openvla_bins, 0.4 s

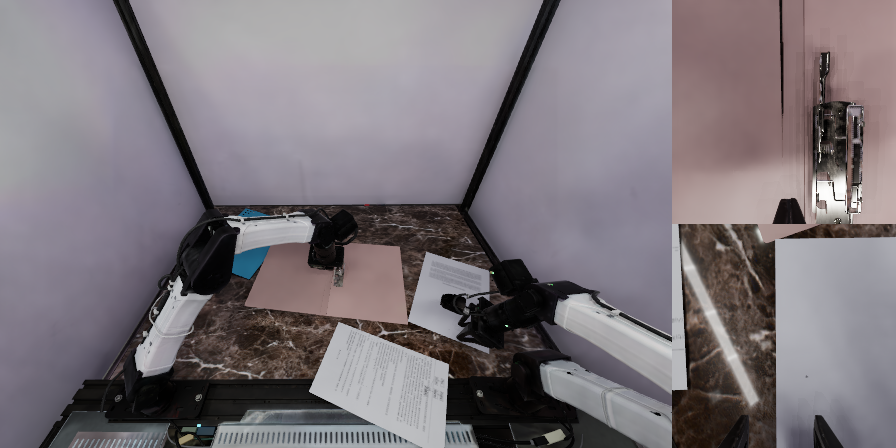R 326 274 636, -40 57 72, 44 -57 69, 37. L -25 136 799, 4 51 86, 99 8 -9, 0. Camera 675, -1 -76 -65

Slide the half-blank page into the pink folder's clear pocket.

129 137 135 128 128 128 96 128 128 128 128 128 128 0
